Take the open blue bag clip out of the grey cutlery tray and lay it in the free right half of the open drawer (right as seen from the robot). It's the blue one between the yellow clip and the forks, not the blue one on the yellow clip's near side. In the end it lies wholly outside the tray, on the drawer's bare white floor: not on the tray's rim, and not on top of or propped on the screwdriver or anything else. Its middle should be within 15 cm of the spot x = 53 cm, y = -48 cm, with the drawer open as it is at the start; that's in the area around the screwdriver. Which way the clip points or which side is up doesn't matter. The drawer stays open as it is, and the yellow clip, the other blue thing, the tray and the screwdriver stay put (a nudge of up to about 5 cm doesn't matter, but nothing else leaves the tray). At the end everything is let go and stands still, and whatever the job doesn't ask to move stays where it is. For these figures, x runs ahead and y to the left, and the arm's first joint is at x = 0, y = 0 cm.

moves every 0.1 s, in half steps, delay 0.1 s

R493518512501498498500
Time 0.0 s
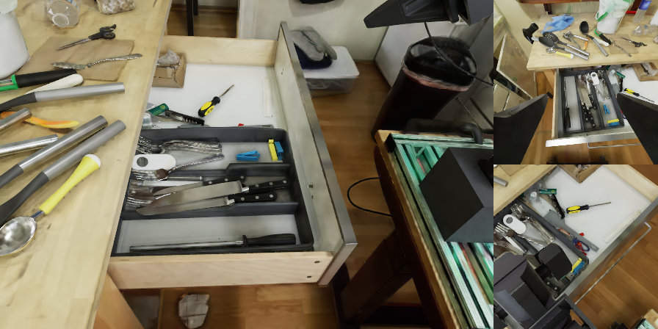C549 R531537342424565499501502600086

R486538523500498494500
R478564540501496489500
R474576545500494487500
R467596558502492485485
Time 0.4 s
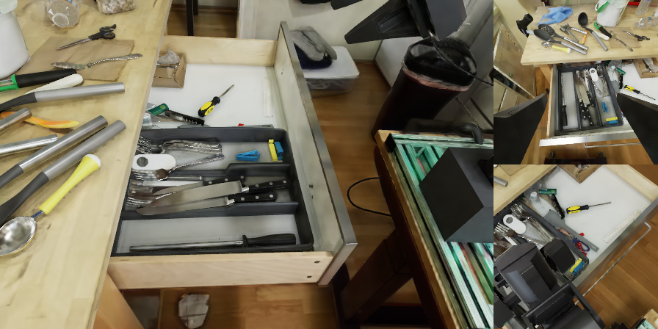C549 R528546348427569498500502600086

R463612565501492483485
R462620571501492481484
R462620569501492481495
R463620567503490480484
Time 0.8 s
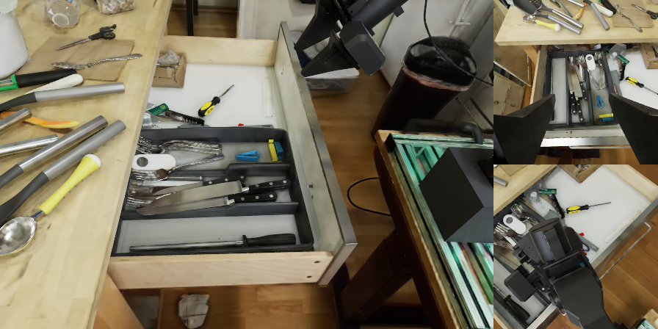C549 R520572363438578495494502600055

R465622564503490482494
R466624562501492483483
R466626562501492481494
R469628557501492481491
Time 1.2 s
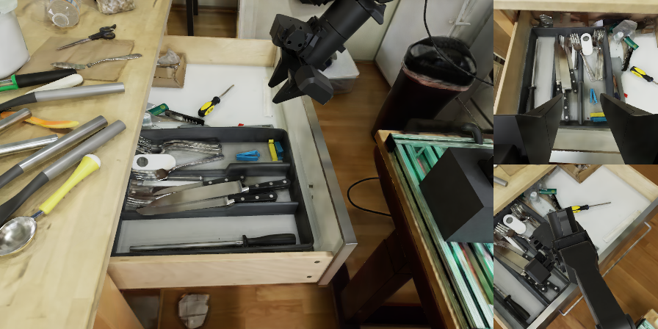C549 R514597375449586492489503599033

R470628553503490482500
R476622545501492483500
R480614537502492485500
R486596525501494489500
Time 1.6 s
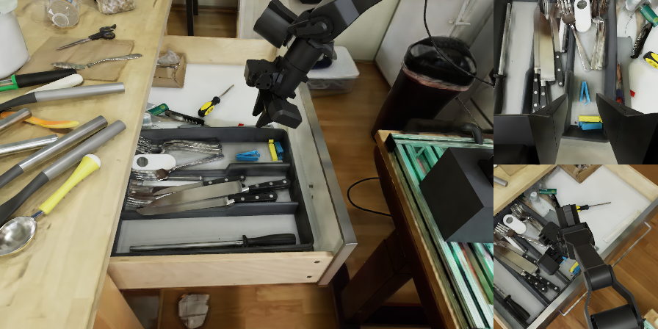C549 R510623384461591489483504598035

R492580517502498493500
R494554508
R497538505
R498518501
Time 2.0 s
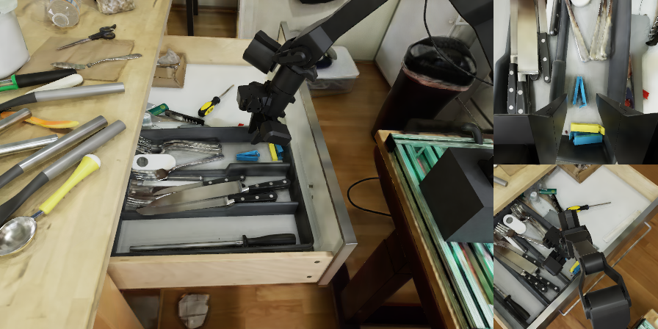C549 R509634386464593490481504598035

R498506501
hold
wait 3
R497512497
R493524496499500502500
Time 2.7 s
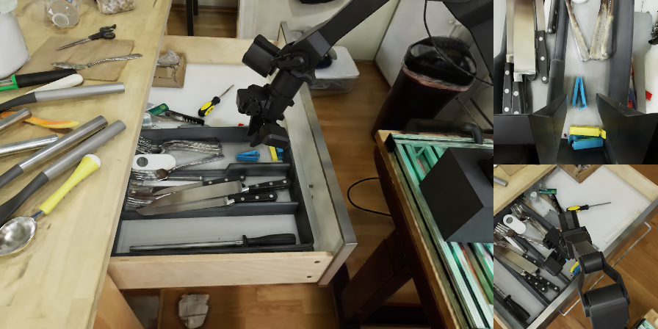C549 R509636386463593490481503598035

R493540496
R493550498
R495546497
R497538497
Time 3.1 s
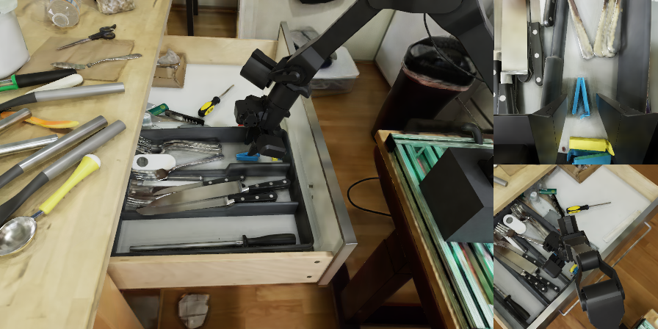C549 R508644385463592489481504598035

R499524498
R499514502
R499506502
hold
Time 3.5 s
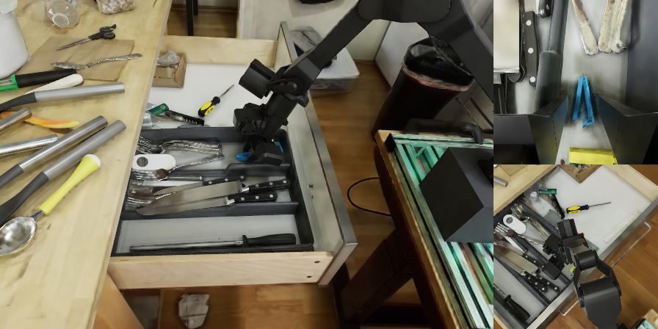C549 R507649385463592489481504598035

hold
hold
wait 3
R500498500500502500465
R499498498500502500465
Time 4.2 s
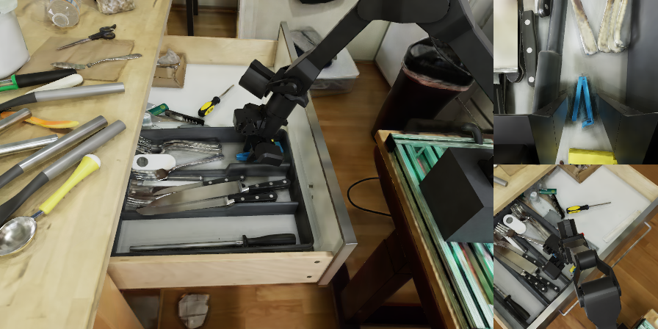C549 R508649385463592489481504598021

R499500498500500500479
R500500500500500500494
R500500500500500500494
R500498500500500500494
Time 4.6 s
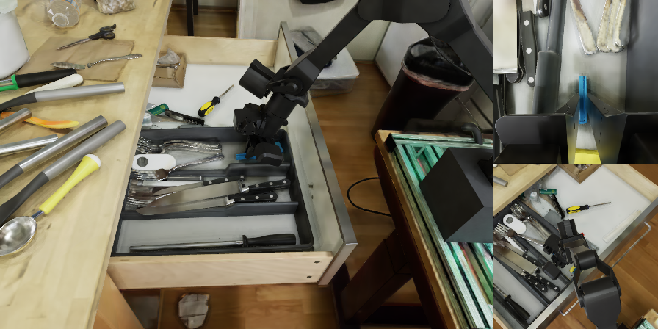C549 R508649385463592490482504598006

R500488500
R500478500
R501460502500502500494
R499448504500504500494
R500440513500518500494
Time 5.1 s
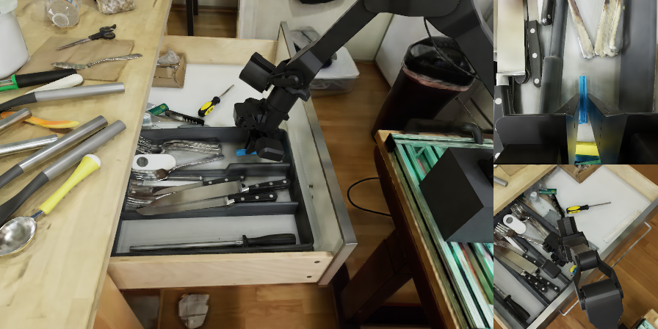C549 R507642385462592490483504598006

R499436519501532502494
R501448525501532502494
R503464526499524502494
R502484514498512501494
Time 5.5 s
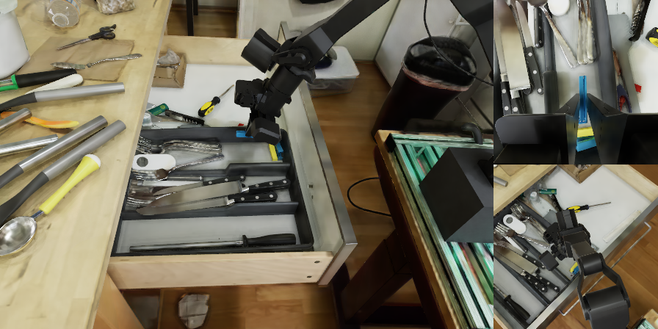C549 R507632389460592497501503600006

R499494504
hold
hold
hold
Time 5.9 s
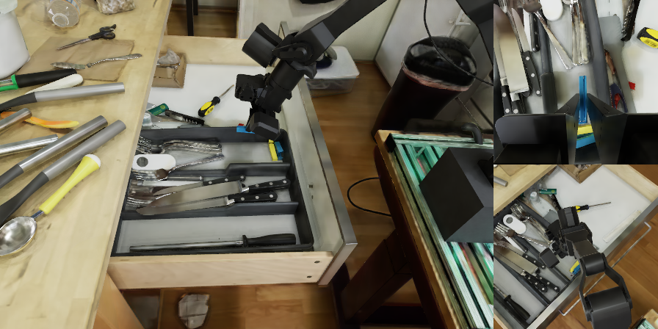C549 R507631391460592498504504600006

hold
R498496521501508502494
R495494541502516501494
R492492565501524502494
R489492578501528504494
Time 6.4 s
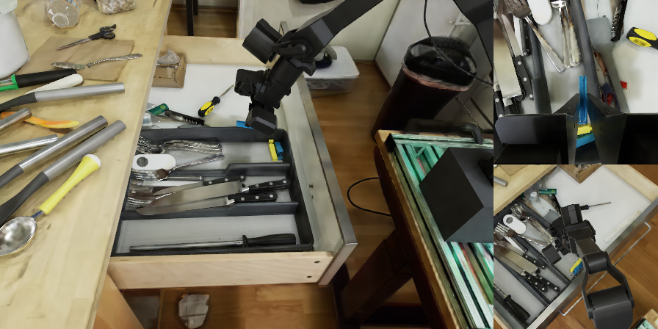C549 R507630396459591502511503599006

R487496598501536504494
R485500613504542505494
R485508621504546505494
R484516623502548506494
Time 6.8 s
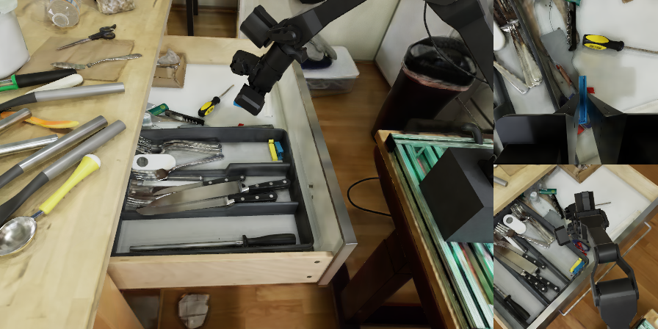C549 R504630419459590516540502592006

R486534615501546504494
R486548602502544506494
R489562570501526504494
R494570543501512502494
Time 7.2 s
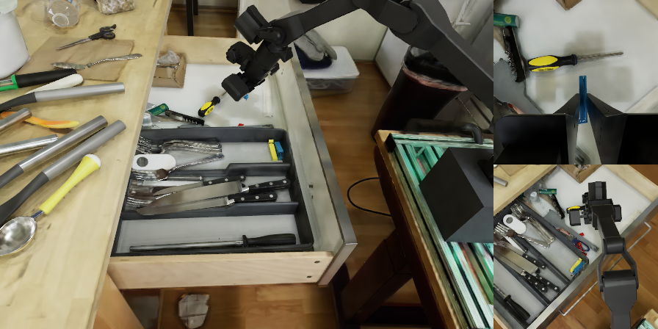C549 R502640440463588529565502576006

R497560520
R498550507
R496530501
R499516502
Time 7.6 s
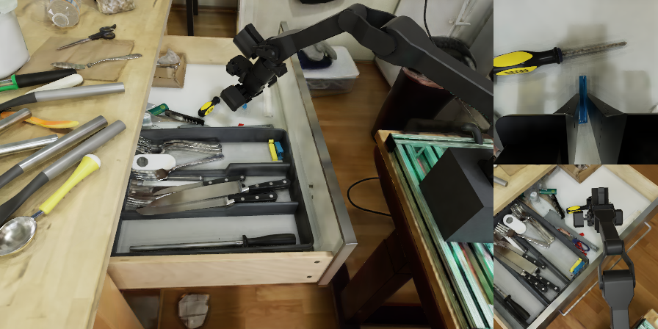C549 R502651442464589529565502576006

R498504501
hold
hold
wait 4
R500500500500500500530
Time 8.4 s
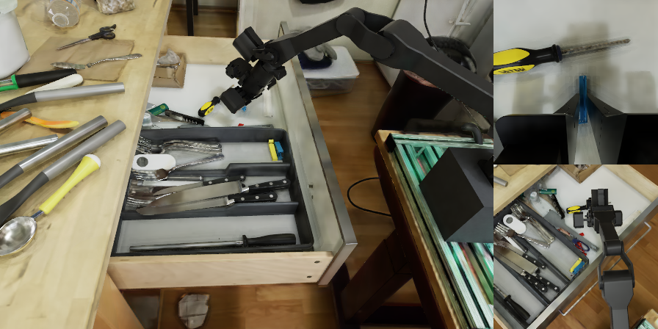C549 R502651442463588529565502576006

R500500500499500498530
R500494500499500498525
R500486500
R502466499
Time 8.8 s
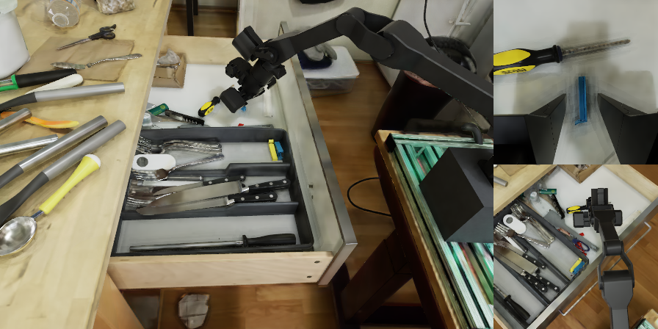C549 R502651442464589528565502576037

R503448497
R505426496
R508416493
R510430491
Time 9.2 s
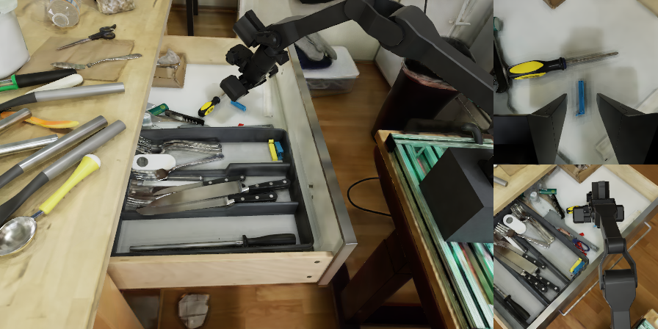C549 R503637441464589528565502576036

R510446491
R509476495
R504494499
hold
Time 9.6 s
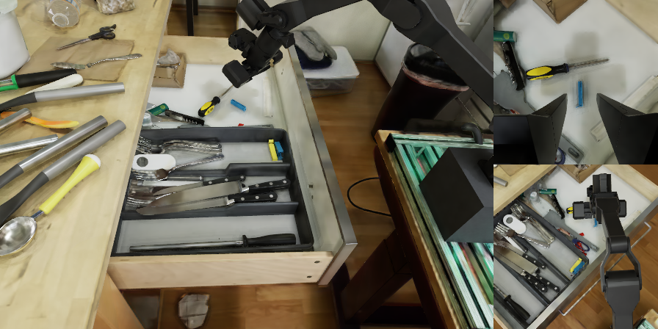C549 R504630441463589528565502576036

hold
hold
hold
hold
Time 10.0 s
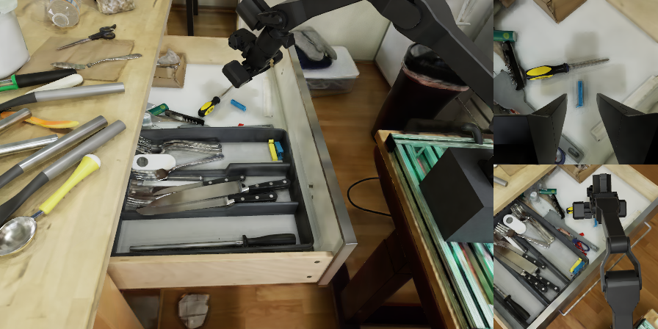C549 R504630440464589528565502576036

hold
hold
hold
hold
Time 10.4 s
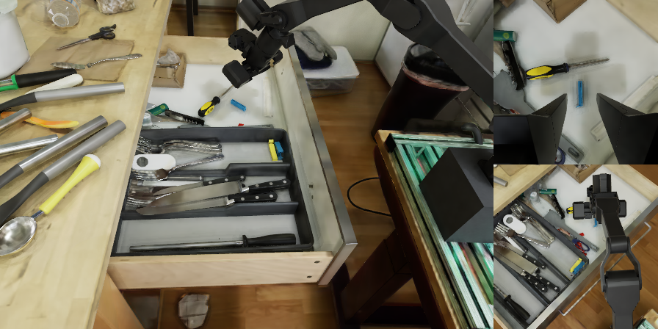C549 R504630441464589528565502576036

hold
hold
hold
hold
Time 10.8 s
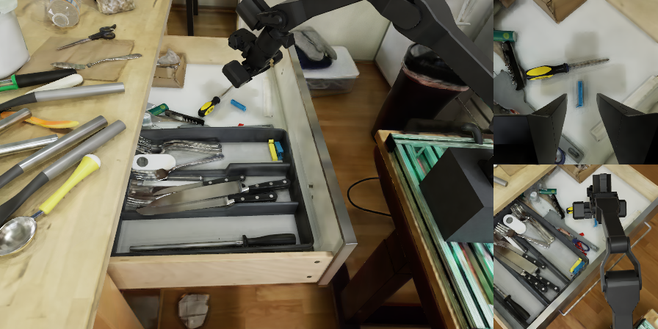C549 R504630441464589528565502576036

done
